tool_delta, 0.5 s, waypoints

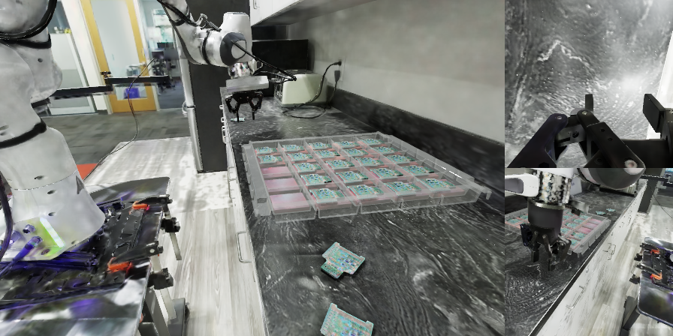R -34 251 924, 3 97 22, -99 6 -12, 55. Camera 324, -2 45 89, 100 3 0

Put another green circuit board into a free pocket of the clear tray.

R330532541473487388501
